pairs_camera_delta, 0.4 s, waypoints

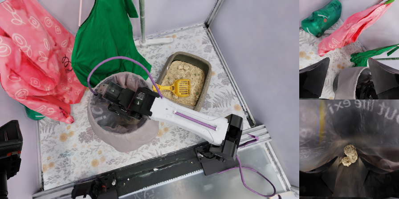R -100 38 615, -44 6 90, 39 -89 25, 45. L -349 94 340, -58 -65 49, 50 -76 -42, 87. Camera 767, 0 -27 -96

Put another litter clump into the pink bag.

R: position x=+13 y=-49 z=-135 rotation rx=+6.0 ry=-14.2 rz=+4.4 grip=+1 | L: position x=+0 y=+0 z=+0 rotation rx=-0.1 ry=-0.1 rz=+0.0
